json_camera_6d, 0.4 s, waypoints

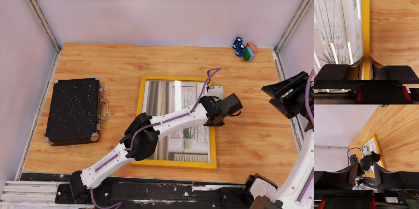R 349 -32 741, -20 -46 86, 61 63 48, 54. L 229 66 1015, 16 -6 99, 99 1 -16, 22. Camera 950, -2 -52 -86
{"right": {"position": [0.349, -0.032, 0.741], "rotation": [0.769, -0.621, -0.155, 0.608, 0.634, 0.477], "gripper": 0.054}, "left": {"position": [0.229, 0.066, 1.015], "rotation": [0.000, -0.998, -0.056, 0.987, 0.009, -0.158], "gripper": 0.022}}

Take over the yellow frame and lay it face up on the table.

{"right": {"position": [0.349, -0.032, 0.741], "rotation": [0.769, -0.621, -0.153, 0.607, 0.635, 0.478], "gripper": 0.055}, "left": {"position": [0.207, 0.069, 1.029], "rotation": [0.047, -0.995, -0.089, 0.998, 0.051, -0.041], "gripper": 0.000}}
